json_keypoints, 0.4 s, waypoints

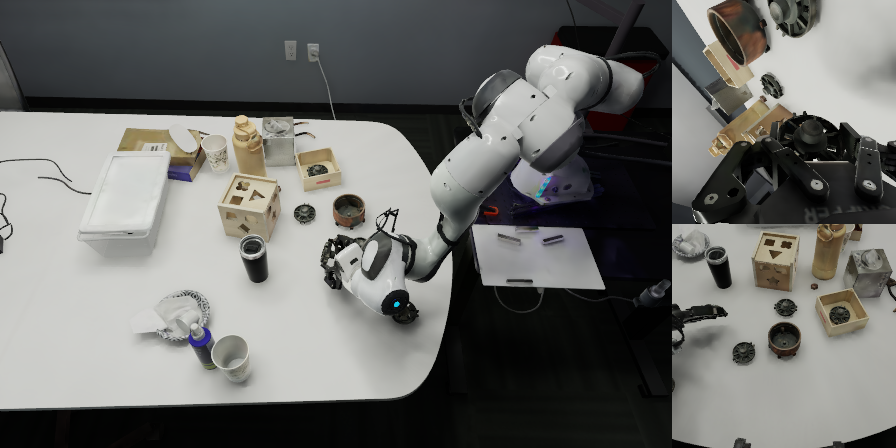R 587 217 91, 47 -73 -50, 26 65 -71, 70. Camera 533 977 1140, 3 -64 -77, -100 -4 0
{"arm": {"points": [530.5, 304.4, 150.4, 575.6, 187.7, 123.0, 598.6, 246.1, 58.9]}}

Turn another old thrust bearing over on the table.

{"arm": {"points": [543.0, 291.3, 123.2, 578.2, 191.1, 62.2, 618.1, 220.0, 57.8]}}
